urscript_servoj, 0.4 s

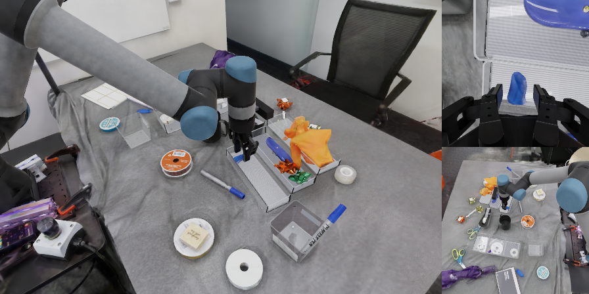R joints -214 -49 88 -130 -90 -30, 640 -275 40, 0 0 -100, -7 -100 0, 42. Camera 273 -730 604, 40 62 -68, 81 -58 -6
servoj([-3.7411, -0.8479, 1.5383, -2.2656, -1.5702, -0.5266])
rq_move(130)

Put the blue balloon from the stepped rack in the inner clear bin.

servoj([-3.7411, -0.8349, 1.5417, -2.2730, -1.5701, -0.5259])
rq_move(142)
